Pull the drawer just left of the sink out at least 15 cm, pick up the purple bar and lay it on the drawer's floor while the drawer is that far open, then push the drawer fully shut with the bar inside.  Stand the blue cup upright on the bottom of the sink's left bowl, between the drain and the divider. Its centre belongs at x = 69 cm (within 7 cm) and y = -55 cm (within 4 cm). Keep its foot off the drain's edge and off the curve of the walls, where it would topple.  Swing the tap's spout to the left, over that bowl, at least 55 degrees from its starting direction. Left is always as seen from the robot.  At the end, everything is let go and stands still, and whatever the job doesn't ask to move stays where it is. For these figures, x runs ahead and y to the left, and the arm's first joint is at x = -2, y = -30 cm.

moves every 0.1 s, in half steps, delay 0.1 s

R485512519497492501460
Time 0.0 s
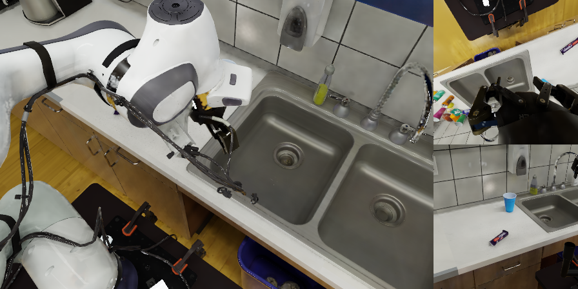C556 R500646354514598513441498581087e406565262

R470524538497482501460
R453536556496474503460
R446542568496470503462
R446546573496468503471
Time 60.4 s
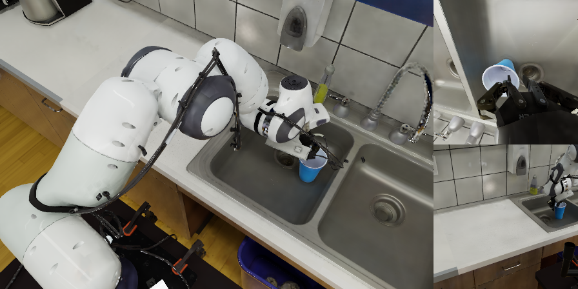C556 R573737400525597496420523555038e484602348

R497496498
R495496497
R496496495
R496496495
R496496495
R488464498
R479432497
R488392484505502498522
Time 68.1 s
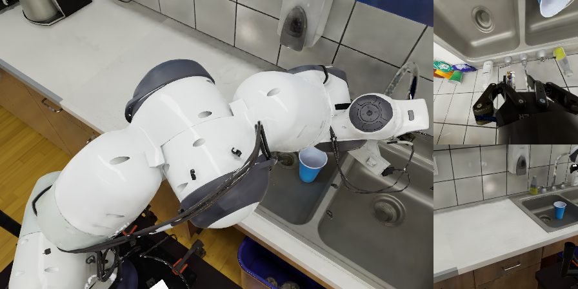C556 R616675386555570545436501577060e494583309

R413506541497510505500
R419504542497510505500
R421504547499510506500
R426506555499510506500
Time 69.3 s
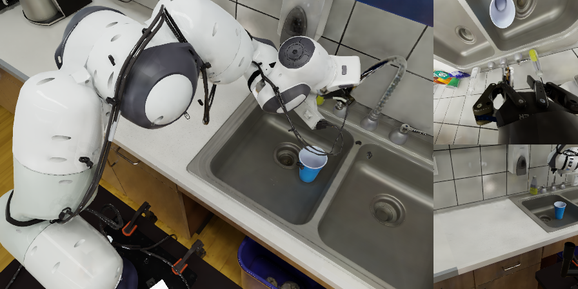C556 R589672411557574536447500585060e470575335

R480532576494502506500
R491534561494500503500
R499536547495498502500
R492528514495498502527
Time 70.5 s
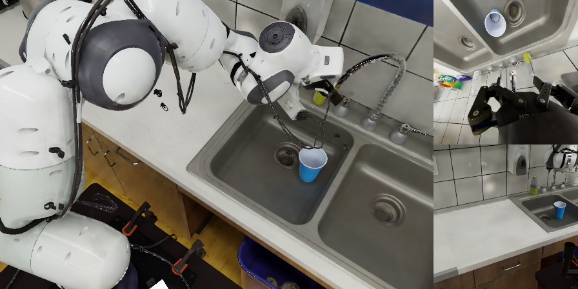C556 R578668411556576533451498587087e459570336

R451500493496494500500
R456502496497492498500
R462502499495492497500
R466502499495492497500
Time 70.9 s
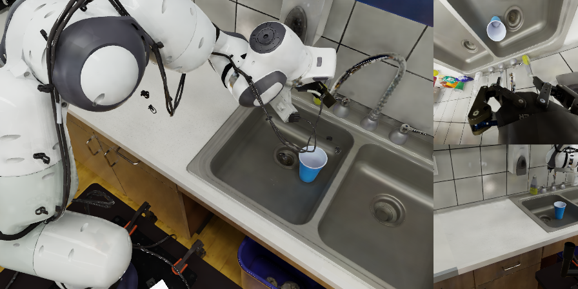C556 R572666408555577532451498587087e455567332

R469500503497492498500
R469500506497492496500
R470498504497492496500
R474500506496492495500
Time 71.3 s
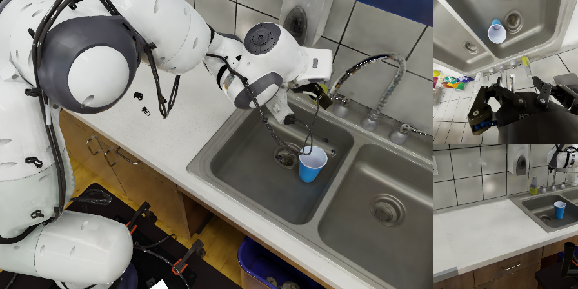C556 R570666406555577532451498587087e453565330

R478502511495492497500
R482502515496492495500
R486504517497492496500
R489506516497492496500
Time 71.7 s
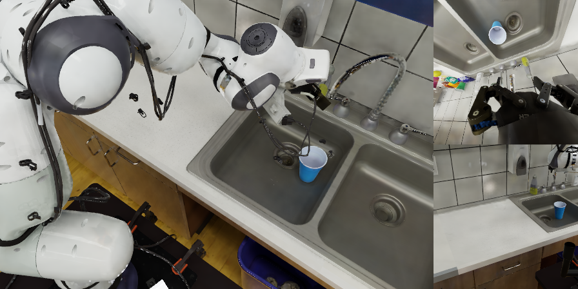C556 R568665405555577532451498587087e451564329

R489504516497492496500
R491504516497494496500
R493504512
R499502506
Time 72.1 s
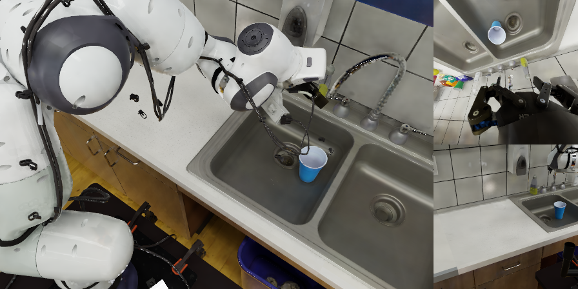C556 R567665406555577533449500586087e451564329

hold
hold
R505502498
R505502498
hold
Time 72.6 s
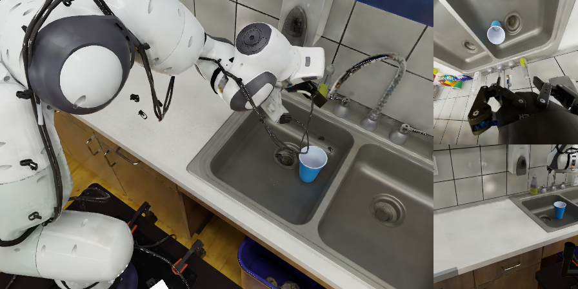C556 R566665407555577533448500586087e451564329

hold
hold
hold
hold
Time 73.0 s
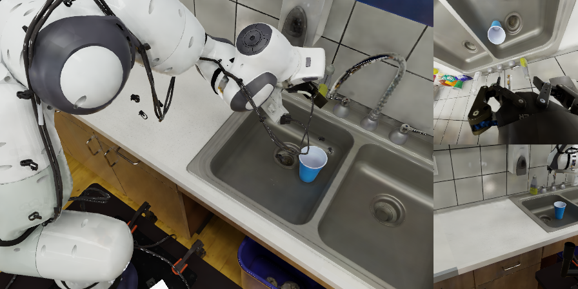C556 R566666406555577533448500586087e451564329

hold
hold
hold
hold
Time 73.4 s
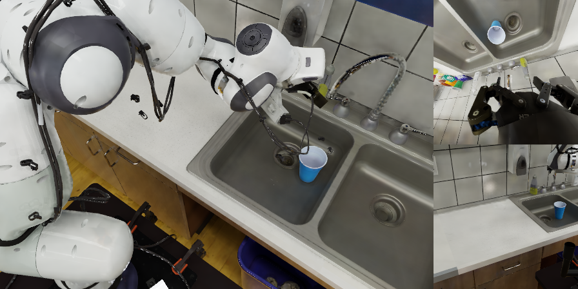C556 R566666407555577533448500586087e451564329

hold
hold
hold
hold
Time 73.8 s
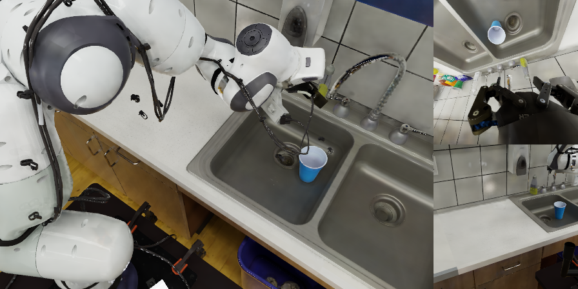C556 R566666406555577533448500586087e451564329

hold
hold
hold
hold
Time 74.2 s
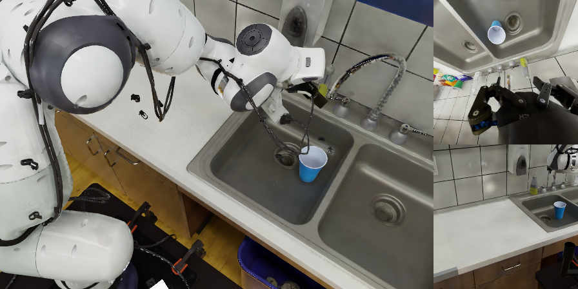C556 R566666407555577533448500586087e451564329

done
